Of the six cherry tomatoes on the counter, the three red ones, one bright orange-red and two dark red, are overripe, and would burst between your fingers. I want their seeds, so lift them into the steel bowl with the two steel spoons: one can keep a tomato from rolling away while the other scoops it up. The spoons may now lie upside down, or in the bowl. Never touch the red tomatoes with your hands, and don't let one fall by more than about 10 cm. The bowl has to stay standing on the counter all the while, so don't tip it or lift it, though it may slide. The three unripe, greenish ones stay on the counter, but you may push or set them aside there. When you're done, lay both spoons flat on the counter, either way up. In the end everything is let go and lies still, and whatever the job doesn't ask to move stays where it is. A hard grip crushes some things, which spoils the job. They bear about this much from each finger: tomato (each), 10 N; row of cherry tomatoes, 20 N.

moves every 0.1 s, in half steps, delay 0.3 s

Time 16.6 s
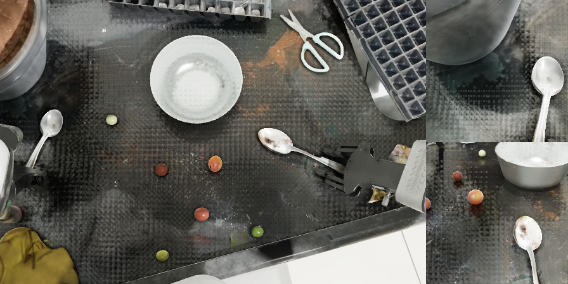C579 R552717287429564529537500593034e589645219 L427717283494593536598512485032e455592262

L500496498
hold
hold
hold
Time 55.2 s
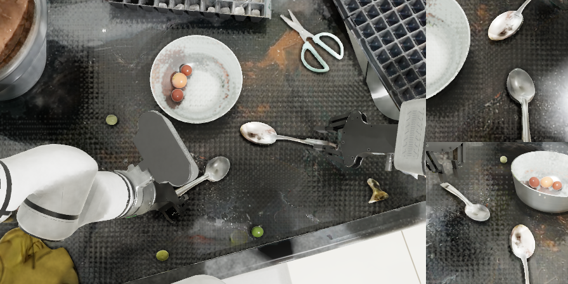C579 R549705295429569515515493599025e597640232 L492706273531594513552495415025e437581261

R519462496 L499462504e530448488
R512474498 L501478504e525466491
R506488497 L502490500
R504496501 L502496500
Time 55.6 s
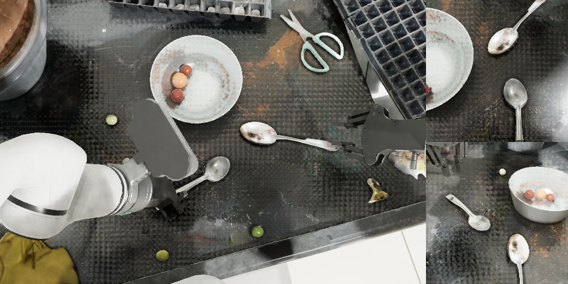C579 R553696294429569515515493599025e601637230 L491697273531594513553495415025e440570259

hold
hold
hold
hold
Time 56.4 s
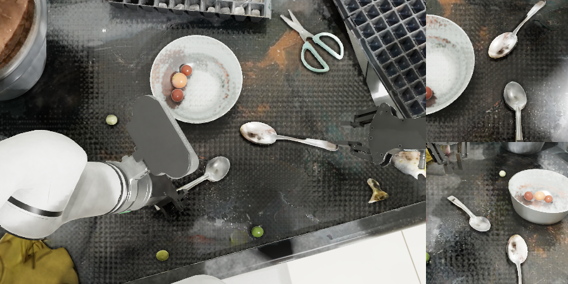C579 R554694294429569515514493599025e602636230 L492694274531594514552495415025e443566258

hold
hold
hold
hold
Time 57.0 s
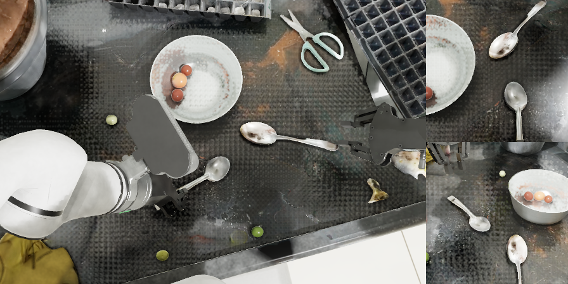C579 R554694294429569515514493599025e602636230 L492694274531594514552495415025e443566258

done
